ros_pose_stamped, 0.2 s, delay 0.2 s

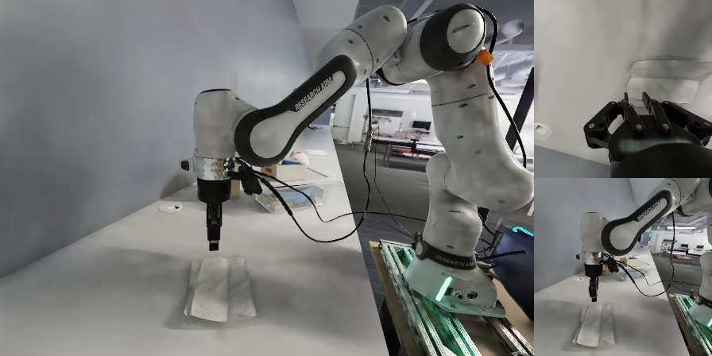R 585 215 62, 0 -1 -100, -47 88 -1, 37. Camera 361 631 375, 23 -93 -29, -96 -26 8
pose: {position: {x: 0.5848, y: 0.2153, z: 0.0616}, orientation: {x: 0.241, y: -0.971, z: 0.003, w: 0.002}}
gripper: {position: 0.0371}

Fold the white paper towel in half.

pose: {position: {x: 0.5896, y: 0.2103, z: 0.0377}, orientation: {x: 0.249, y: -0.969, z: 0.000, w: 0.000}}
gripper: {position: 0.0374}
